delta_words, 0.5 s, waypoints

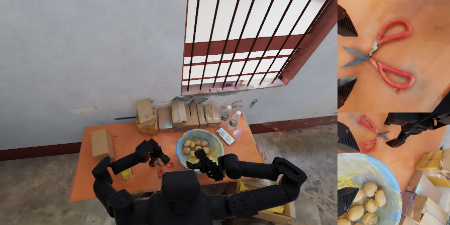R 140 1139 400, -40 77 49, 77 0 63, 68. L -101 1308 444, 0 100 0, -71 0 -71, 75. Camera 1336, -1 83 56, 100 1 0

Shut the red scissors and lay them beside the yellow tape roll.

R right 0 open 1 L right 1 down 24 near 2 tipaway 0 close 17
